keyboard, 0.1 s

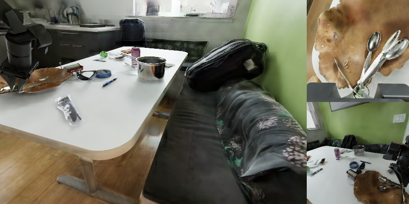R -493 234 498, -51 80 32, 86 46 23, 17. Camera 299, 2 48 87, 100 -4 0

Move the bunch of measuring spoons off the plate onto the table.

> x17
